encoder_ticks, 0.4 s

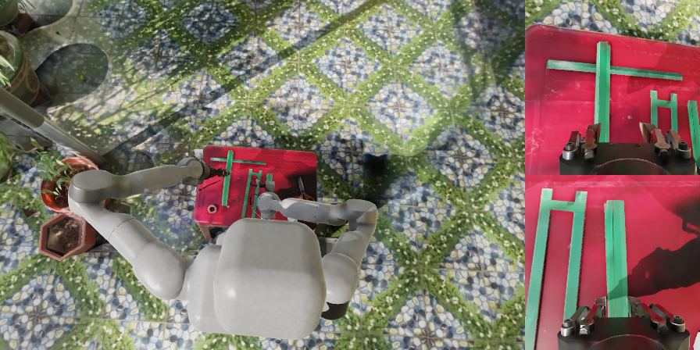R joints -14 62 -67 97 118 -6 68, 364 -35 12, 26 0 -97, 2 -100 0, 26. L joints -23 -35 95 -100 -133 15 -21, 457 189 109, 28 -32 -91, 0 -94 33, 52. Camera 50 -19 1378, 31 2 -95, 8 -100 1
1890,2754,1286,3154,3396,1975,2825,26,1784,1649,3128,912,536,2216,1805,52

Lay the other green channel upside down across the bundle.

1899,2744,1292,3178,3406,1974,2840,19,1786,1661,3126,905,532,2217,1835,52
